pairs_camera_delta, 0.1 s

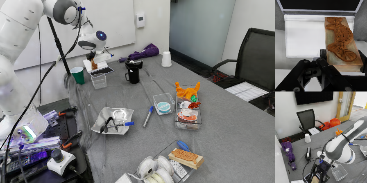R -360 -265 1309, -38 25 89, -81 38 -45, 51. Camera 635, -7 -82 -57

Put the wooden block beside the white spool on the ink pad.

position x=+2 y=+13 z=+2 rotation rx=-0.4 ry=+0.2 rz=-0.3 grip=-40
